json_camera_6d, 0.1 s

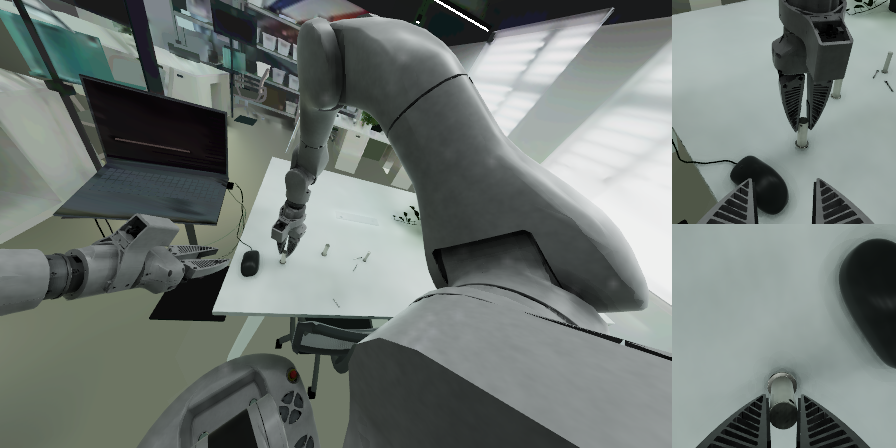R -202 112 745, -31 73 61, -89 -45 8, 20. L -306 86 488, 24 8 97, 81 54 -24, 41. Base. Head -38 45. Camera 659, 31 -73 -61
{"right": {"position": [-0.202, 0.112, 0.745], "rotation": [-0.333, 0.518, -0.788, -0.891, -0.445, 0.085], "gripper": 0.020}, "left": {"position": [-0.306, 0.086, 0.488], "rotation": [0.539, -0.840, -0.064, 0.808, 0.537, -0.241], "gripper": 0.041}, "base": [0.000, 0.000, 0.000], "head": [-0.661, 0.788]}

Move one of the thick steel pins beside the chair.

{"right": {"position": [-0.203, 0.114, 0.747], "rotation": [-0.333, 0.518, -0.788, -0.891, -0.445, 0.085], "gripper": 0.035}, "left": {"position": [-0.306, 0.086, 0.488], "rotation": [0.539, -0.840, -0.064, 0.808, 0.537, -0.240], "gripper": 0.042}, "base": [0.000, 0.000, 0.000], "head": [-0.661, 0.787]}
